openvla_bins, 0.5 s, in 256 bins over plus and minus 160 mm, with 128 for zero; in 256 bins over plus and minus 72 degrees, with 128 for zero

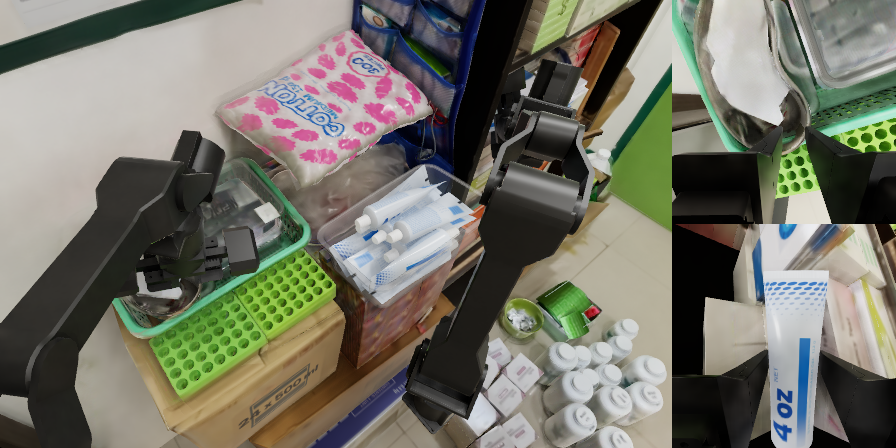R 295 -197 830, -1 -35 94, 23 91 34, 41. L -211 79 627, -23 45 86, 94 -15 32, 21. Camera 657, 0 -61 -79

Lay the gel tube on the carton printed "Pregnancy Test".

127 128 128 128 128 128 178 133 128 149 123 122 133 66
